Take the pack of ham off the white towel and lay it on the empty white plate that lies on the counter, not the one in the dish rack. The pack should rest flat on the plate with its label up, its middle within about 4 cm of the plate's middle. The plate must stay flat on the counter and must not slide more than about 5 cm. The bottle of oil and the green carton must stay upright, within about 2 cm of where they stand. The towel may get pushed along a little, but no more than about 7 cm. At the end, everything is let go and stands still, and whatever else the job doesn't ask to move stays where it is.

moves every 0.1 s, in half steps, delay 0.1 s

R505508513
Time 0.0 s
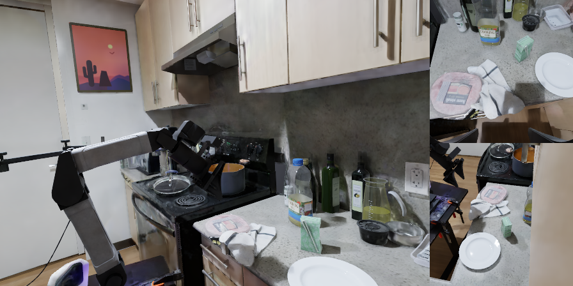C507 R495564434567567532542501409074

R516528548500500503500
R524562594499502507500
R525608641495504514500
R510646668492510517500
R485666672491514516500
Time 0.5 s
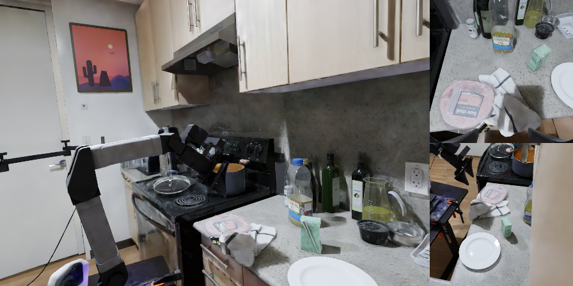C507 R500569453568563537547502412074

R461668653489516512500
R453656615489518509500
R463620564489520506500
R481580515490518505500
R495554490492516503500
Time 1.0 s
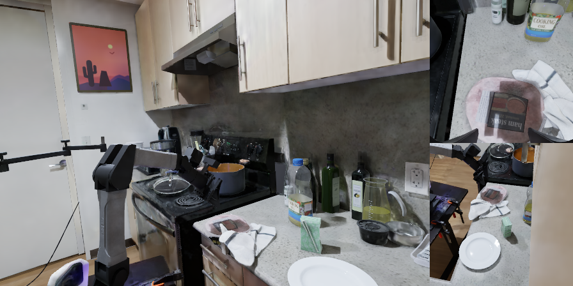C507 R492591484566566536547502412074

R502544483492512503500
R498546482489508506500
R497548483489506506500
R495548485489504506500
R495544487490502507500
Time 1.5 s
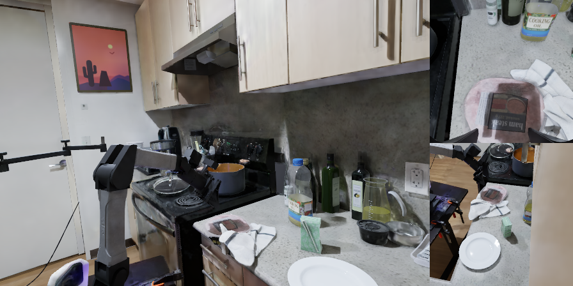C507 R492592484568565533542501409074

R496532493493502504500
R497514497
hold
hold
hold
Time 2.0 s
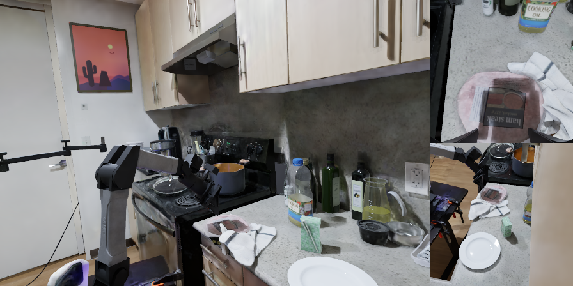C507 R492597483567568529541499409074

R512502505500500500495
R523506513500500500495
R548512528500498500487
R572506540503498497489
R575490543507498496500
R574484547508496494488
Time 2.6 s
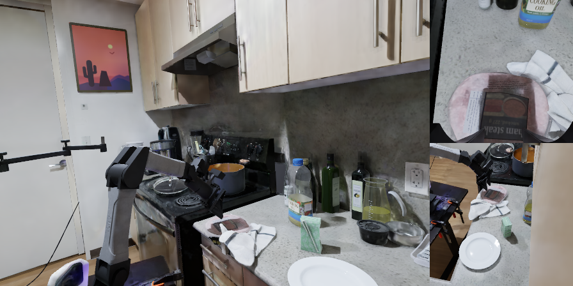C507 R498603485567570526539497408057

R575484551508494494485
R577490553507494496500
R580496550506494497488
R582498549506492497485
R578496548506492497500
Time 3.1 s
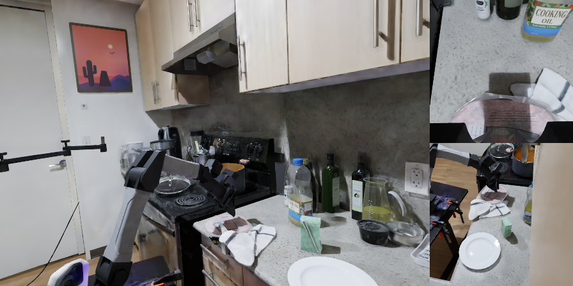C507 R512606493568568527538498408030

R575504546504492498491
R574510544503494500490
R554504534503494500500
R536514523501494501500
R525520518500494506500
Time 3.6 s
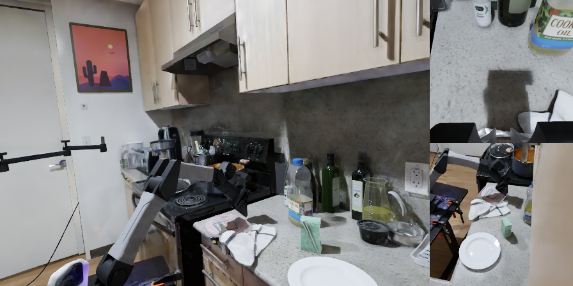C507 R525612500567569527539498408021

R519526515500494506500
R515532511500494506500
R509528505500494506500
R507520507502496504500
R502516504502496507500
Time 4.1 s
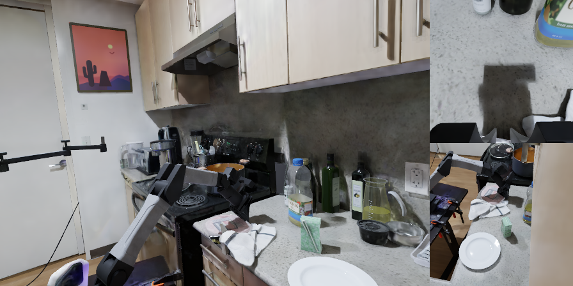C507 R526619501564572526539498408020

R497522500499496510500
R487520496498496511500
R479522494496496516500
R470520491496496516507
R463518490496494516507
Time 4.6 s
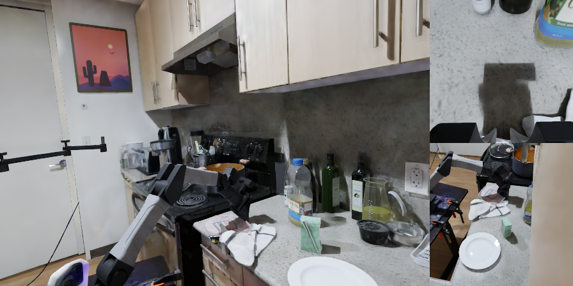C507 R526619501564573525539498408021

R457516490496494516522
R453514486496494513518
R451516482495494512523
R446516485495492512513
R440516491495490512512
